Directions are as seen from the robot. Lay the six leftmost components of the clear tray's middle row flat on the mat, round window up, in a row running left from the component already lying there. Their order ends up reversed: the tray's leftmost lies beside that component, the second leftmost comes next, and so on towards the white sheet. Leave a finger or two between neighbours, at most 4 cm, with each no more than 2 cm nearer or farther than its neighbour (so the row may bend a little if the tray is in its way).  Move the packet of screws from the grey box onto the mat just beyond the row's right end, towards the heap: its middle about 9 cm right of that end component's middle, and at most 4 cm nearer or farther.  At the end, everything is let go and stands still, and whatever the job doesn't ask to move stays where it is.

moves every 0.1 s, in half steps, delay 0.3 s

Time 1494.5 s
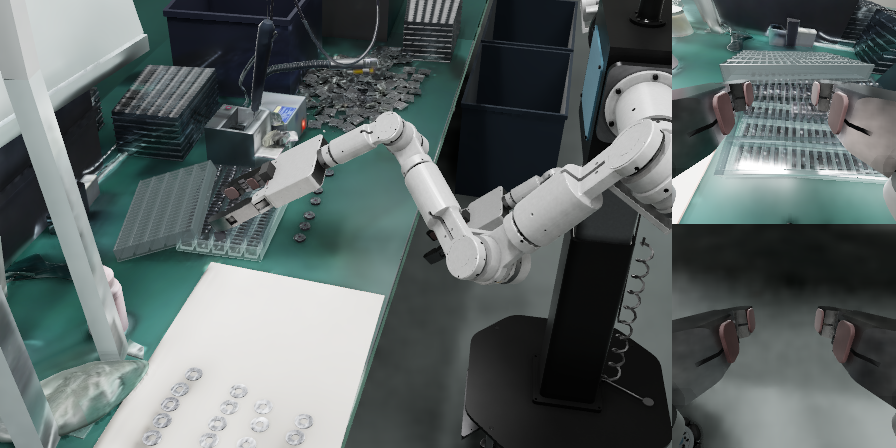C536 R576900771427567515519499598101e710772723 L437776642418555515515496599101e565748560 E500528

hold
hold
L502498500
L504498499
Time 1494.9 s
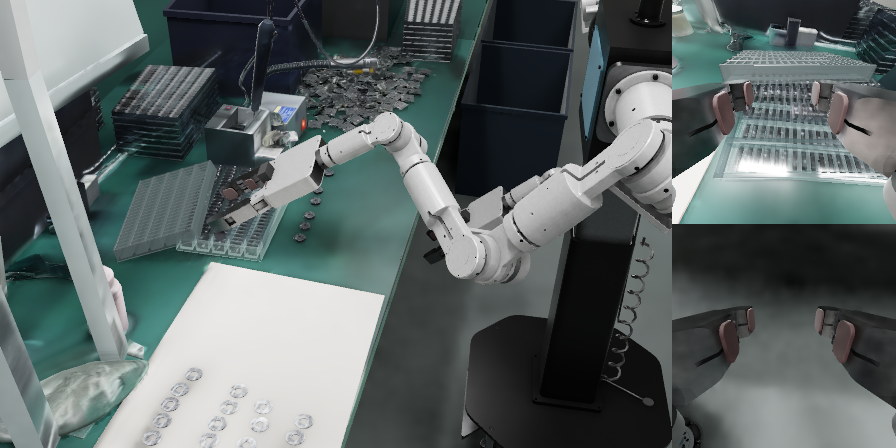C536 R576900771427567515519499598101e710772723 L436776642418556515515496599101e565747560 E500528

hold
hold
L500500500
L498502500
hold
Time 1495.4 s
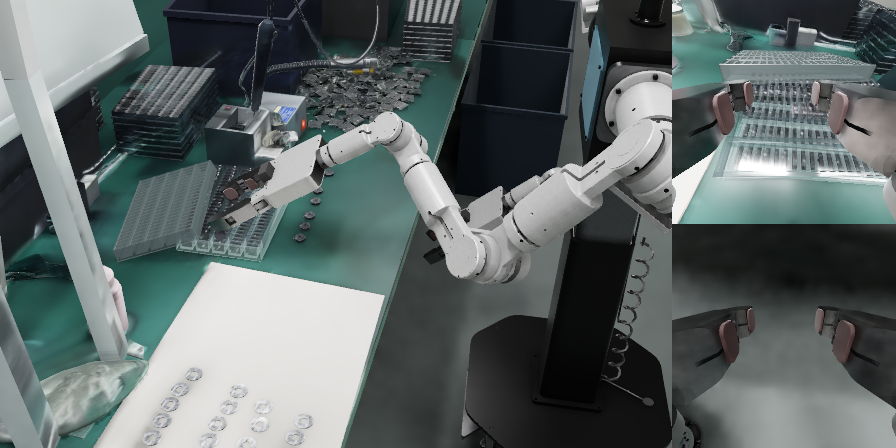C536 R576900771427567515519499598101e710772723 L436776642418555515515496599102e565748560 E500528

hold
hold
L502500500
L504498499
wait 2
L498500500
L496502501
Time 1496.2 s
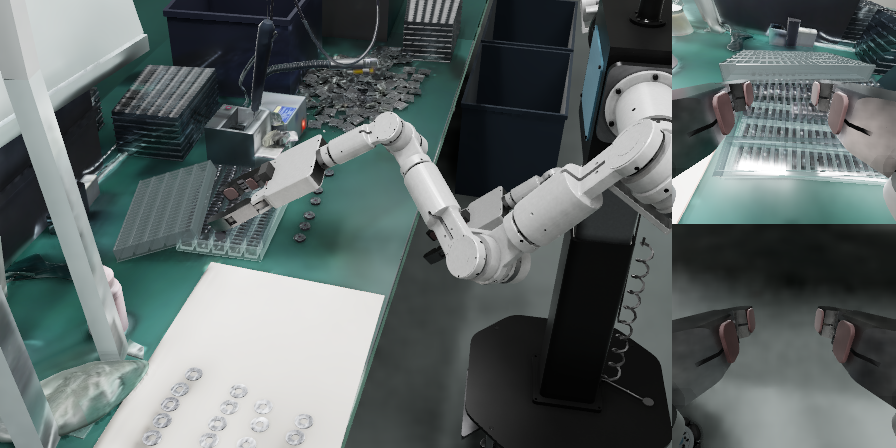C536 R576900771427567515519499598101e710772723 L437776642418556515515495599102e565748560 E500528

hold
hold
hold
L502498500
L504496499
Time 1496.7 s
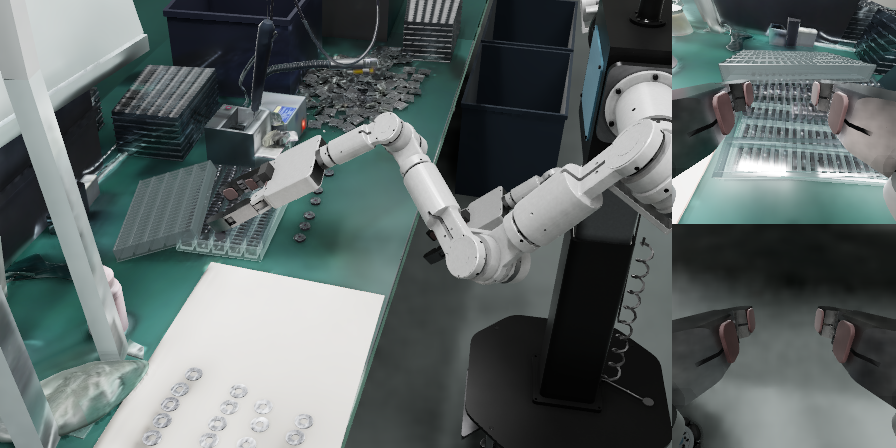C536 R576900771427567515519499598101e710772723 L436776642418556515515495599101e565748560 E500528

hold
hold
L498502500
L496504501
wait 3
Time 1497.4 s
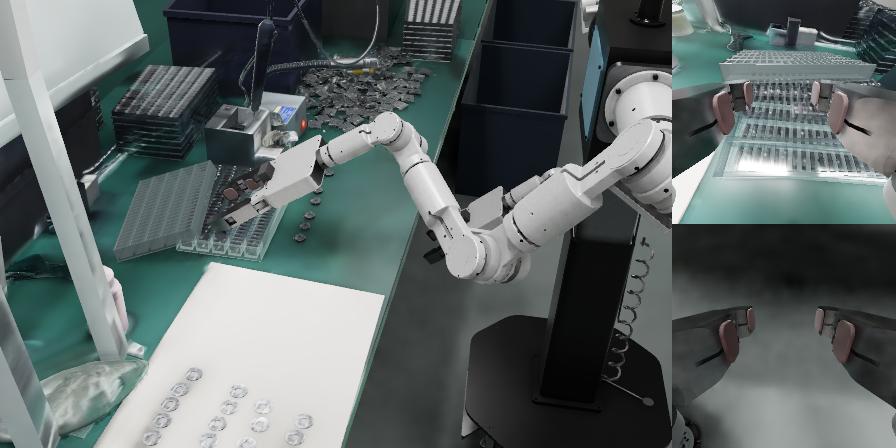C536 R576900771427567515519499598101e710772723 L436776642418556515515496599101e565747561 E500528

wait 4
L502498500
L502496498
L502492500
L502490500
L498488500
L498488500
